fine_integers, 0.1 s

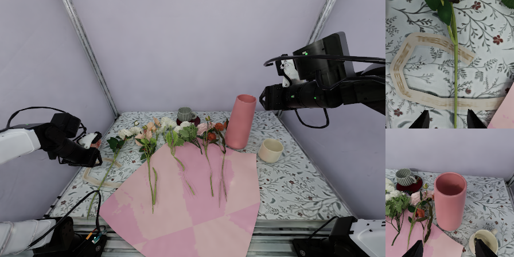R 320 -230 359, 85 9 -52, 12 -99 1, 55. L 255 419 108, 32 -3 -95, -8 -100 0, 39. Camera -91 8 579, 77 2 -64, 2 -100 -1
31991,-23043,35862,-26886,-1663,-15201,5528,25453,41926,10763,30827,-1292,5157,3913

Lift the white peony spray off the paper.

31994,-23051,35866,-26885,-1659,-15201,5524,27000,41360,8244,30827,-1274,5169,3530
